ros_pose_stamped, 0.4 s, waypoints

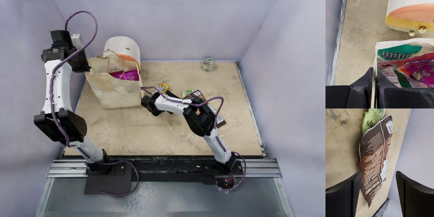R 351 -92 81, 65 -60 -46, 24 -41 88, 57. L 436 390 282, 67 11 -74, 19 -98 2, 4. Camera -108 12 857, 48 0 -88, 0 -100 0
right_pose: {position: {x: 0.3509, y: -0.0915, z: 0.0814}, orientation: {x: 0.804, y: 0.289, z: 0.241, w: 0.460}}
right_gripper: {position: 0.0574}
left_pose: {position: {x: 0.4361, y: 0.3904, z: 0.2815}, orientation: {x: -0.927, y: -0.092, z: -0.362, w: 0.024}}
left_gripper: {position: 0.0041}

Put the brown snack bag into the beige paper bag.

right_pose: {position: {x: 0.3563, y: -0.0830, z: 0.0778}, orientation: {x: 0.773, y: 0.260, z: 0.303, w: 0.492}}
right_gripper: {position: 0.0563}
left_pose: {position: {x: 0.4372, y: 0.3914, z: 0.2848}, orientation: {x: -0.924, y: -0.091, z: -0.370, w: 0.024}}
left_gripper: {position: 0.0000}
